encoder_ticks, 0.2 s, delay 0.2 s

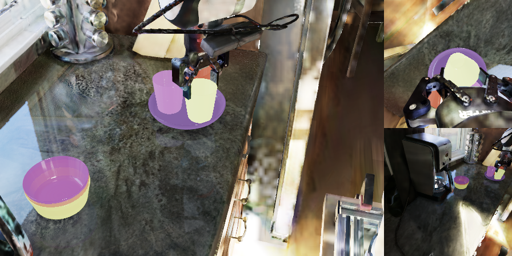R joints -21 10 -20 -127 5 137 -10, 418 -355 281, 0 0 -100, 57 82 0, 76. Camera 188 518 883, 22 -76 -62, -96 -28 0
1813,2158,1821,605,2110,3610,1934,76

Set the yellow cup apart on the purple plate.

1814,2163,1820,611,2116,3608,1929,36
